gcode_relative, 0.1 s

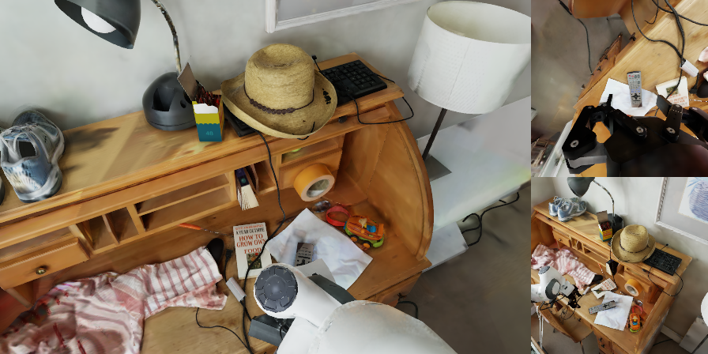R 434 -102 166, 28 -30 -91, 66 75 -5, 86. Camera 117 89 993, 64 -21 -74, -32 -95 -1

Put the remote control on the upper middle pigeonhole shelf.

G91 G1 X3.5 Y-1.6 Z-7.8 A-0.9 B-0.9 C1.5 S75.2
